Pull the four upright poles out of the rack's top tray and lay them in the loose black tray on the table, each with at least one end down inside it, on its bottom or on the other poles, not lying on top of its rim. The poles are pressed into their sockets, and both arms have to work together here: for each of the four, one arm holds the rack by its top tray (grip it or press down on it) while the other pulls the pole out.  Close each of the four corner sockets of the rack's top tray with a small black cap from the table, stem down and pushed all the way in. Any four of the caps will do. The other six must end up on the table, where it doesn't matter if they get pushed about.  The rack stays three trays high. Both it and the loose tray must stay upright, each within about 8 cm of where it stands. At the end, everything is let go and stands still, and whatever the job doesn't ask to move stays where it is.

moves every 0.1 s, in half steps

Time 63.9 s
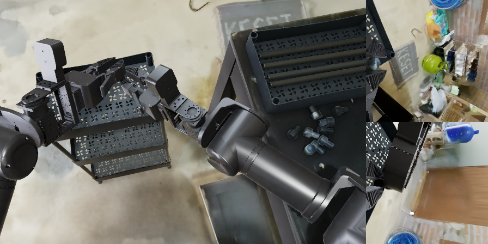C570 R463685351427529562565499576010e571647258 L462677353547548574588470463019e412647227

L498496502
L498496502
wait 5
R500498498500498500517
R500498498500498500517
R500498498500500500514
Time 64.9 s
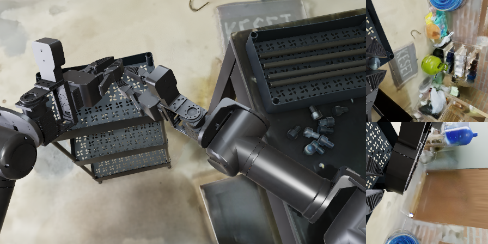C570 R463684350426528561563499577020e571646258 L461677354546548575589470464019e412647227

R508502504500502498506 L506500498
R516498495 L506500498
R525494485 L504500498
R546486468496498498500 L502488502
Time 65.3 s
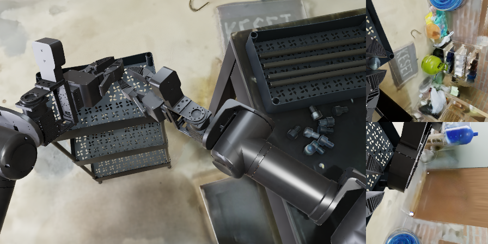C570 R466683348426529561564499577026e576646257 L462677353547548575588470464019e411647227

R560476455494494496500 L498478504
R587458449491486487500 L477468511504498502490
R597446443485480483500 L461466514506496502490
R609434452485478479500 L431476516506492504490
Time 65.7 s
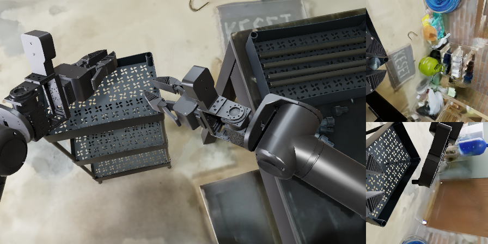C570 R481678338424540551557502582026e594640255 L458672355545547576589471464019e410646228

R609434454483478479500 L409484517508490506490
R614438458483480477500 L391498518508488508490
R618442460481480475500 L385518514505484510490
R620448462481484475500 L385530512505482510490
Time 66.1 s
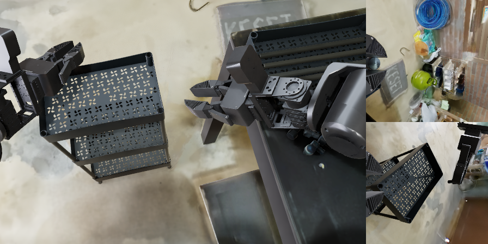C570 R504667327425559530543508590026e613622256 L439669359537543582593478470019e405643225

R624452467481488475500e555422487 L389536510505482510490
R626466465479492475500e545430482 L389548508505478512490
R626470469479496475500 L392554506505476514490
R630482467477500473500 L400570503503474516490
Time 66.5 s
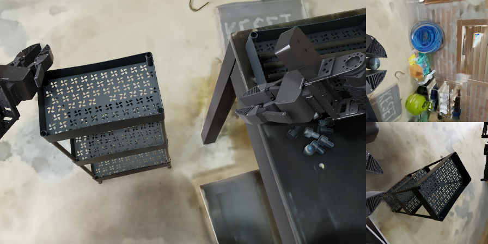C570 R532660318437577512539517591026e624604252 L416677362518540590598490484019e404644222

R630488469479502473500 L408576503505472516490
R630502467479506473500 L434586498503476514490
R632512467479512473500 L454594494501478512490
R632524467479516473500 L478574493498488506490
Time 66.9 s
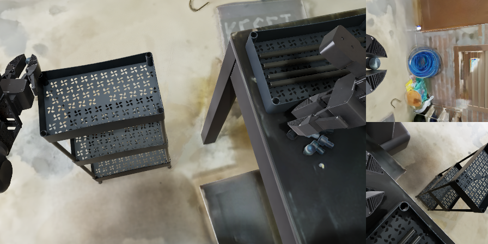C570 R558661310453588502547523585026e630592246 L404690363500537593600500500019e409647222

R632530471479518473500 L494554494
R614534472481516475500 L494524498e514508505
R599534475485516479500 L498514498e512506501
R567526482491512485500 L494510496
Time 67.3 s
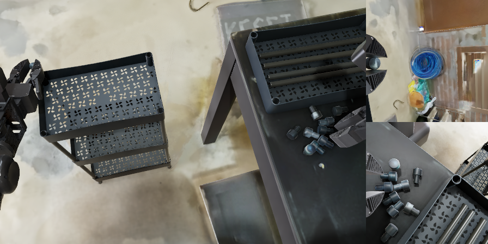C570 R579667306467594496559524577026e632587242 L404694363500538593600500500019e412648223

R547518486493508490500 L494510496
R522508493496504496500 L494510496
R510504497 L494510496
R504502498 L496508496
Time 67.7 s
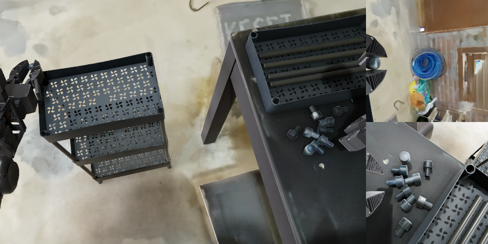C570 R583668304470595495562524575026e632586241 L403695362499538592600500500019e412648223

L498506498
hold
hold
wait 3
R498498498504498496500
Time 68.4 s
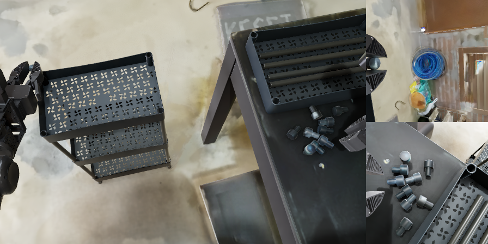C570 R584668304470595495562523575026e632585241 L403696362499539592600500501019e412648223

R496496494510494495500
R487494487521490487495
R481494481529488482495
R473494477527492481500
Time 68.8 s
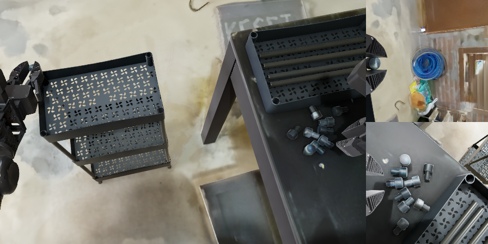C570 R581667302480598510560504580022e633580238 L403695362499539592600500501019e412648223

R475498475523500479500
R475498479519506481500
R473500485517510485500
R478500493513510489500
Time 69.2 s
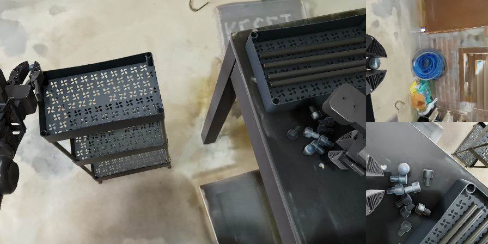C570 R577667298495597523564485576022e633581239 L403695362499539592600500501019e412648223

R480502493508508492500
R490500497504504498500
R494502498
hold
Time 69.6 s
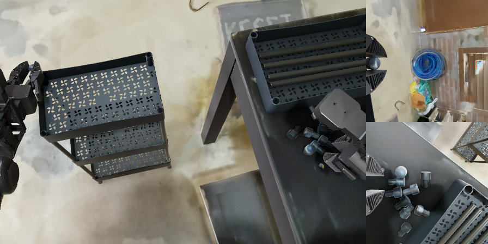C570 R576668297497596526565482574022e633584240 L403695362499539592600500501019e412648223

hold
hold
R496512504 L500510500498500502490
R496526508500502500500 L502520502494500502490
R498540508 L502526502
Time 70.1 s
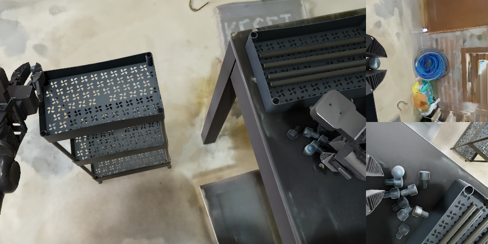C570 R575670298497596526565482573022e632586241 L403697362499540591600501501019e412648224

R497546510498504500500 L500526502
R498540508 L500528498
R498532508 L500524498
R500518504500500500479 L500512500
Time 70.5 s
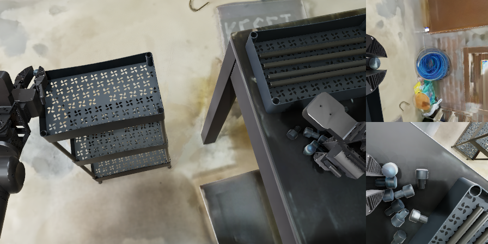C570 R575677300498597526567482572022e631591243 L403702362499541591600501501019e414649225

R498508500500500500479
R500502500500500500486
R500502500500500500491
R500502498500500500491
R500502498500500500491
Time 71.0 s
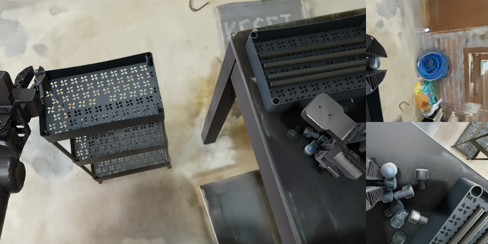C570 R575678300498596526567482572010e631591243 L403702363499541591600501501019e414649226

R500500500
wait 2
R500486498 L500500500500500500516
R500472496 L500500500500500500516
R492450506504500504491 L500498500500500500514
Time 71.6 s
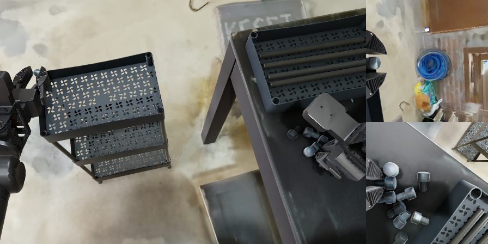C570 R574677299498597525567483573010e631590243 L403702363499541591600501501028e414649226

R481440511507498510491 L500496500500500500506
R446444527511498521491 L500490498
R420452542513498527491 L500484496
R397466549514496533491 L499468490
